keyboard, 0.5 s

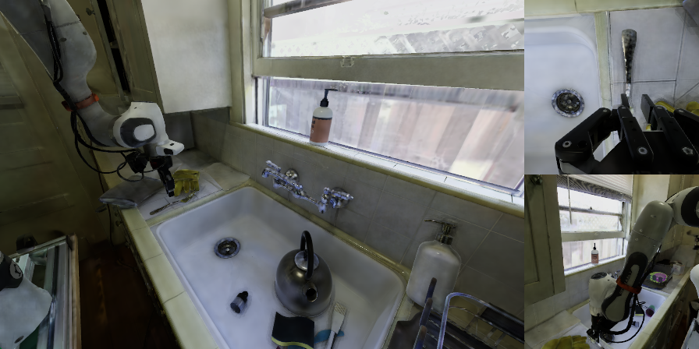R -365 438 668, 5 100 -1, -63 4 78, 24. Camera 501, 1 46 89, 100 -2 0

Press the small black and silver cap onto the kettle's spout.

> d51 f21 s44 k3 q3 j2 z11
